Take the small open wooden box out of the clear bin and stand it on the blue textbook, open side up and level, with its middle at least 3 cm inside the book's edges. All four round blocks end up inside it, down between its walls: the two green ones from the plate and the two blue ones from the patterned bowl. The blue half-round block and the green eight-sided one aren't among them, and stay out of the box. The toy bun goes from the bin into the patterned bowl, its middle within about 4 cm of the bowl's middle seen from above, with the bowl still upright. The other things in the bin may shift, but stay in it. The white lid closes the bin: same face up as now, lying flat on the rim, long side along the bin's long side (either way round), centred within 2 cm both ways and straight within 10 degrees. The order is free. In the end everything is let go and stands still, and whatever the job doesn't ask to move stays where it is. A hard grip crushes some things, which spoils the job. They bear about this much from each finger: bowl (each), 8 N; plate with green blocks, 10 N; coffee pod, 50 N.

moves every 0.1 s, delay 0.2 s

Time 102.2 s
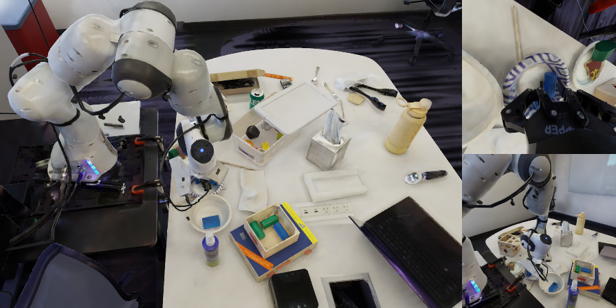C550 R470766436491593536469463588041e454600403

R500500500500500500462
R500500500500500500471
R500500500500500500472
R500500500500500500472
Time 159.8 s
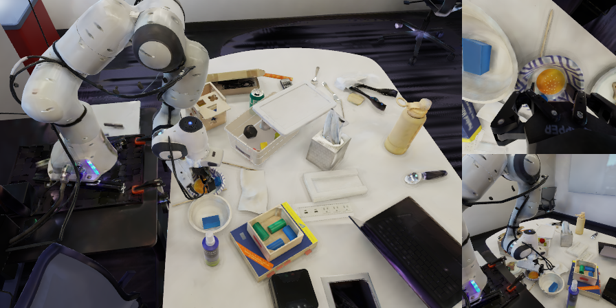C550 R473768429505600502445501584078e457601426

R498436500
R496426500
R495418500
R494415500500499502460
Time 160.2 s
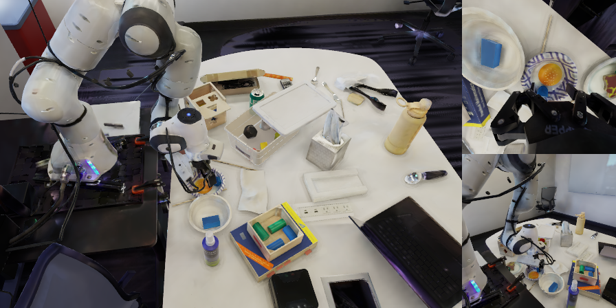C550 R475757429507600502445503584078e451591426

R492414500500499502460
R491423500500499502461
R491432500500499502471
R491453498500499501480
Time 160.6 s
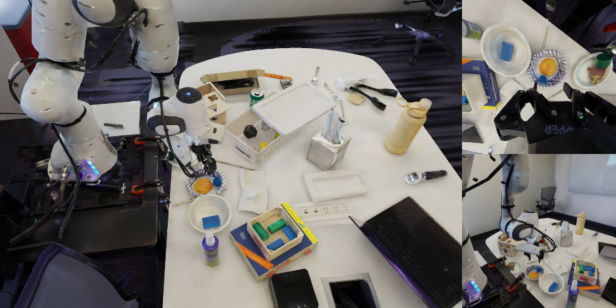C550 R476737430506600502446502584062e434573425

R492471496499499501490
R492485496
R493492498
R496494499
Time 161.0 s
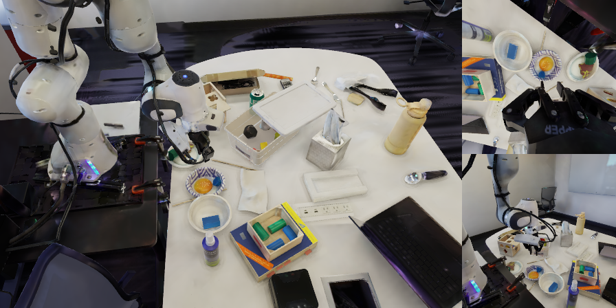C550 R475724430507600502446502584037e418563423

R497494499
R499494499
R500494499
R500496499
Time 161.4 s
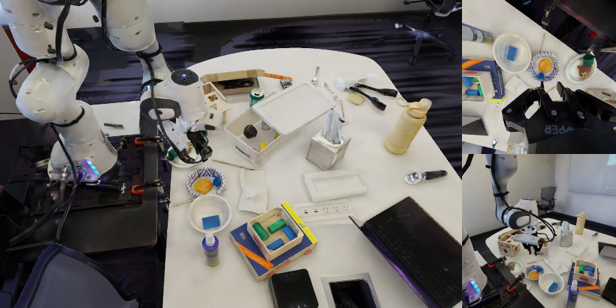C550 R473724430505600502446501584037e417562423

R500498499
hold
hold
hold
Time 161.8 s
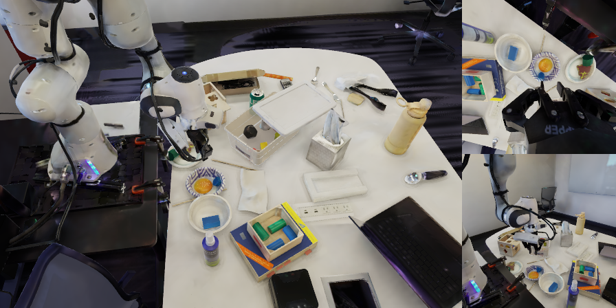C550 R473722430505600501446502584037e415561423

hold
hold
hold
hold
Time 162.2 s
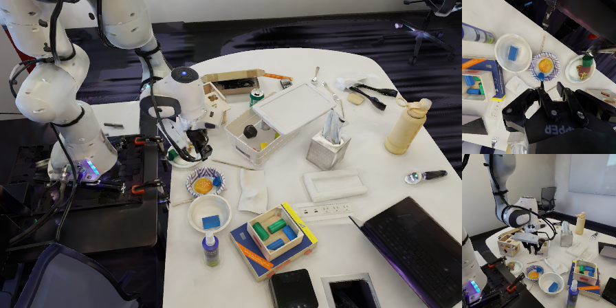C550 R473722429505600501445502583037e415561423

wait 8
Re503501499
R502502499501502500500e503501499
R504502499501503500500e504502499
R507502499502505500500e506502500
R510502500502508501500e507503501
R512503501503509501500e509504502
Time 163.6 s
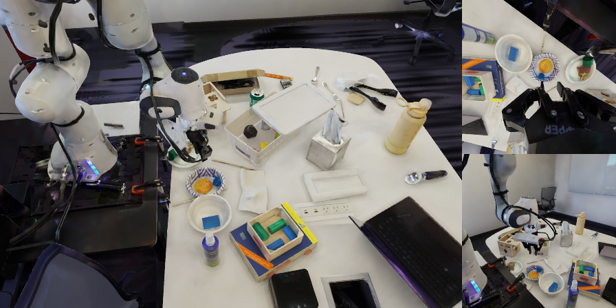C550 R473722429505600501446501584037e415561423

R513503501503511502500e510504503
R513504503504512502500e512505504
R514505505505513503500e513506505
R515505508505515503500e514506506
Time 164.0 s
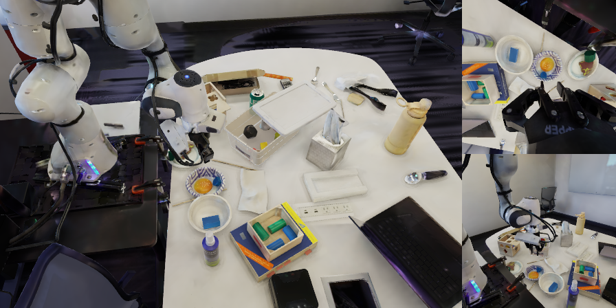C550 R476723427505600503454500589037e416562423

R515506511506516504500e515507507
R516507513507517504500e516508508
R516507515508518504500e516508509
R517507516509518503500e517509509
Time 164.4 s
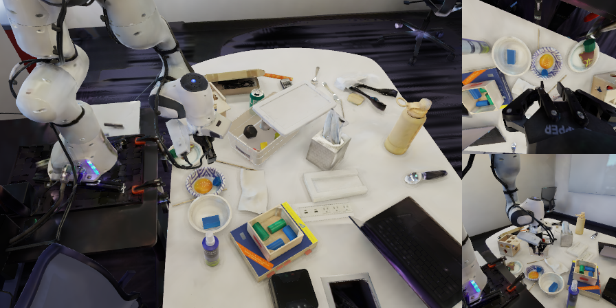C550 R479724428504600507467495594037e419563424

R518508519510519503500e518510510
R519508522512519502500e518510511
R520508526513520502500e518511512
R522508530513520501500e519512512
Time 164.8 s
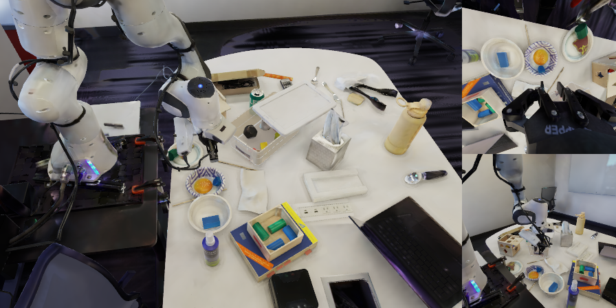C550 R484725431504599515486486598037e423565425

R524507533513521501500e519512513
R525507536514521500500e518512514
R526506539515521499500e518513515
R528506540515521498500e518513515
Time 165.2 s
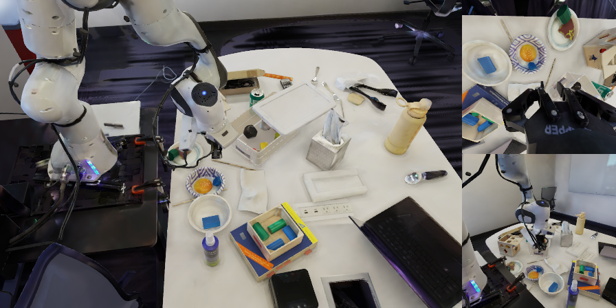C550 R489726439507596526507474596037e427568428

R531505541515520498500e517514516
R533504542515520497500e517514516
R534503543515520496500e516514517
R535502542515520495500e515514517
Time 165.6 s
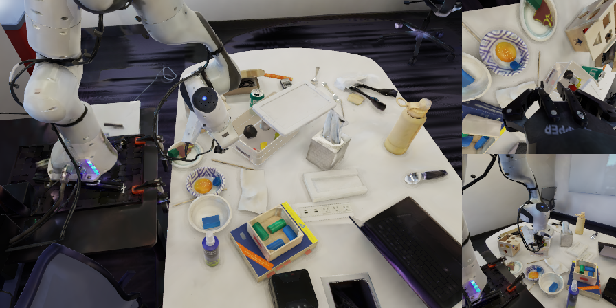C550 R496727449515592537526460588037e431570431

R536501542514520495500e515514518
R537500540513519495500e514514518
R537499538513518494500e513514518
R536499536512518494500e512514518
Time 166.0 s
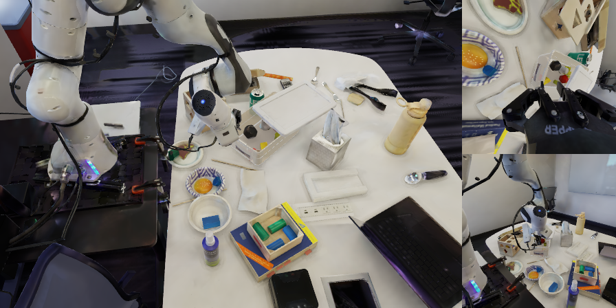C550 R505727461527584546540447574037e434573434

R535499534511517494500e511513517
R534498531510516494500e510513517
R532498529509515494500e509512516
R530498526508514494500e508511516
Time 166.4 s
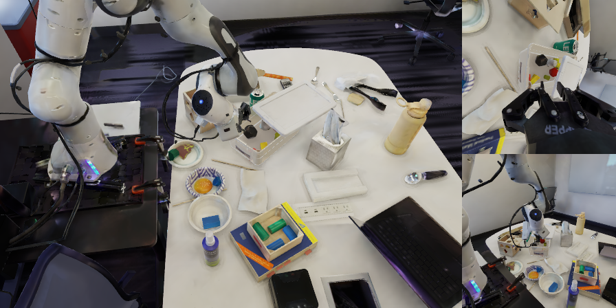C550 R514725471540577550549436559037e437576437

R528498523508513495500e507511515
R525498520507512495500e506510515
R522498517505511496500e505509514
R518499515504509497500e504508512
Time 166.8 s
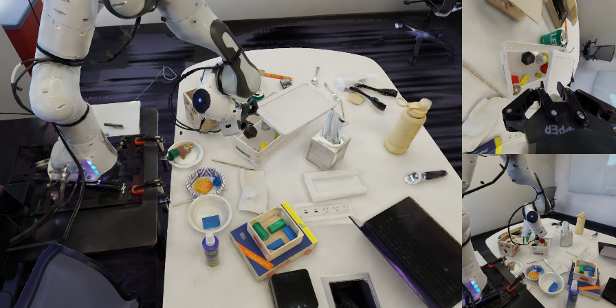C550 R522724478550570551553429546037e439579440

R515499513503507497500e503506511
R511500510502505498500e502505510
R507501507501503498500e501504509
R505502505
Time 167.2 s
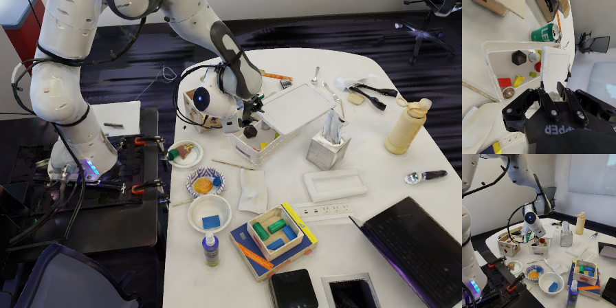C550 R526723481556566550554425539037e440580442

R503502505
R503502505
R503501506
R502501506
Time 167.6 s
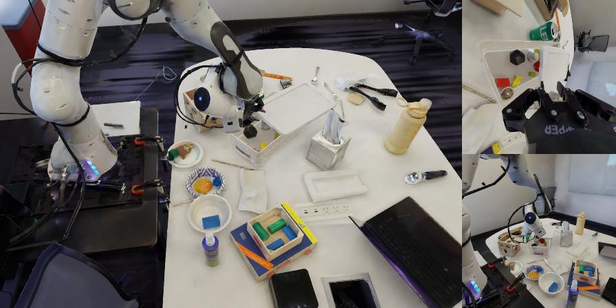C550 R527723481557566549554425538037e440581442

R501501504
hold
hold
R501500498
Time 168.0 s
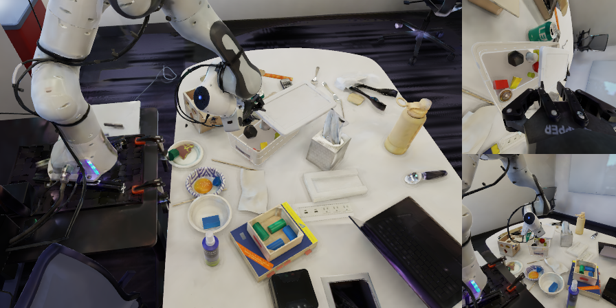C550 R528723483558565549554424537037e440581444

hold
hold
hold
hold
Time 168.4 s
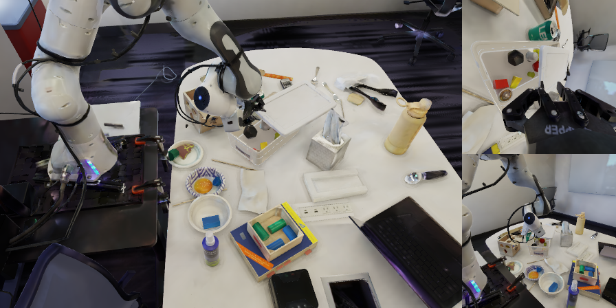C550 R528723483558565549554424537037e441582444

R503505503
R506510505
R511520509
R515528513
R516531515
R516531515
R512524512
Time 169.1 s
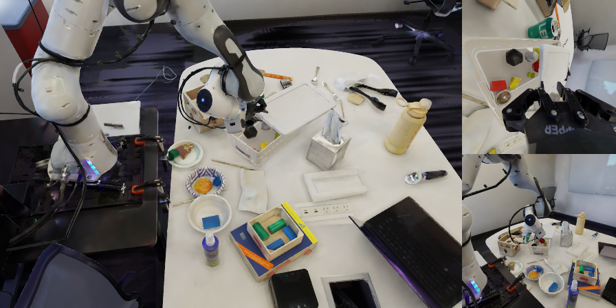C550 R531727484559565549554424537037e443585446

R510519510
R509515508
R507510506
R506509505
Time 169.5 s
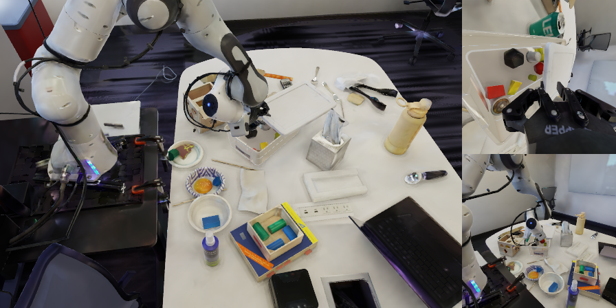C550 R534734488558565549554424537037e448592448

R505509505
R504510505
R502508504
R502508504e501508510
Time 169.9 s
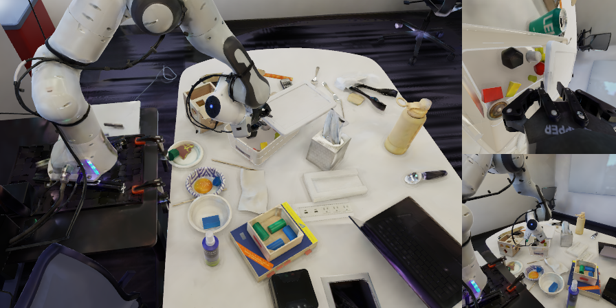C550 R536737489558565549554424537037e449595449

R503508504e501508510
R503509505
R503507505
R502505503
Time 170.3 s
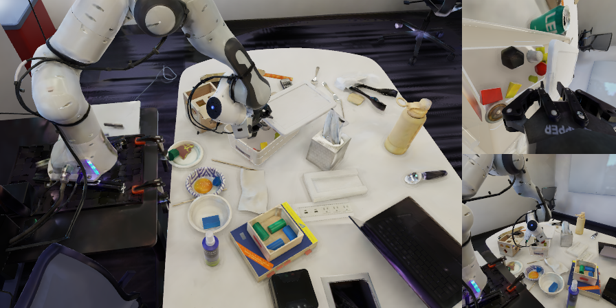C550 R537739489558565549553424538037e450596450

R501503501
hold
hold
hold
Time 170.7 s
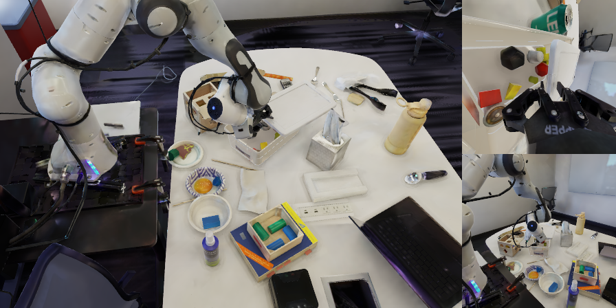C550 R538740490558565549553424538037e451598451

R499500501501500502463
R499500502501500502463
R499501501500500501465
R499501500500499501475
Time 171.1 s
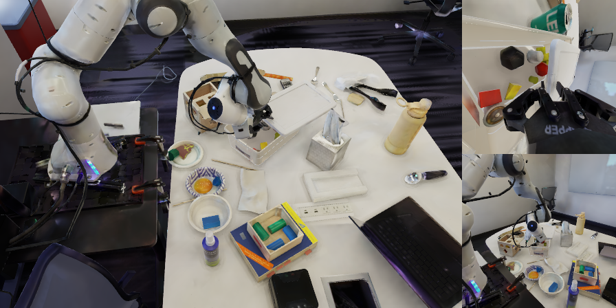C550 R538740490558565549553424537030e450598452

R498502499499499501477
R497502499499499501478
R497502499499499501478
R497502499
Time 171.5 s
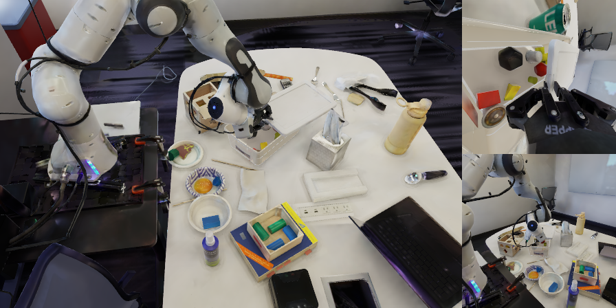C550 R538740491558565549554424537022e450598452

R497502499
R497502500
R497502500
R497502500
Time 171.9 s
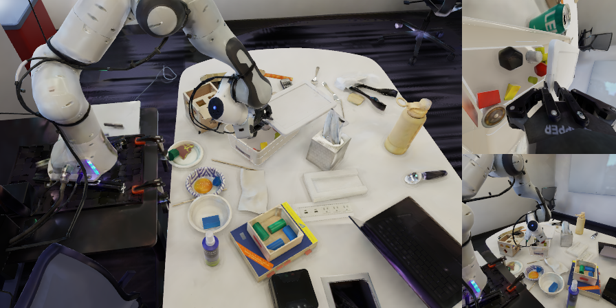C550 R538740490558565549554424537022e450598452

R497502500
R498502500
R498502500
R498502500
R498502500
R498502500
R498502500
R498498499501500499490
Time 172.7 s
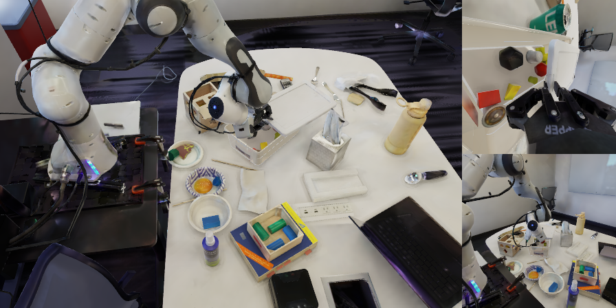C550 R538740490558565549554424537022e450598452

R497494499502500498490
R494491496503499496490
R490488493504498494490
R483488487505497493490
R477487482504496493490
R474487477504496493490
R473486475504496493490
